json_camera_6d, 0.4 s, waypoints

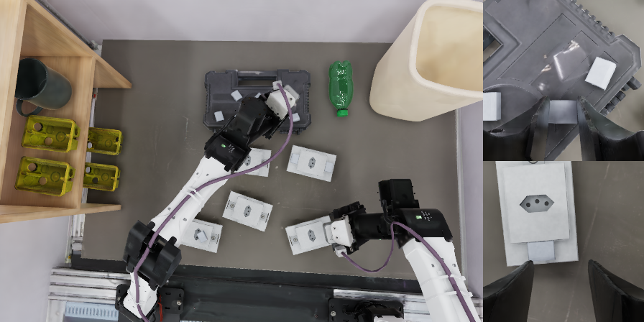R 242 165 740, -64 20 74, -20 -98 9, 50. L 98 -132 782, 63 -52 57, 69 72 -11, 26. Camera 861, -6 -11 -99
{"right": {"position": [0.242, 0.165, 0.740], "rotation": [-0.736, 0.095, -0.670, -0.204, -0.975, 0.086], "gripper": 0.050}, "left": {"position": [0.098, -0.132, 0.782], "rotation": [0.356, -0.463, -0.812, 0.687, 0.718, -0.109], "gripper": 0.026}}

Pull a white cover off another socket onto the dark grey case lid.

{"right": {"position": [0.239, 0.186, 0.751], "rotation": [-0.724, 0.111, -0.681, -0.267, -0.955, 0.129], "gripper": 0.050}, "left": {"position": [0.094, -0.139, 0.791], "rotation": [0.343, -0.472, -0.812, 0.697, 0.707, -0.116], "gripper": 0.000}}
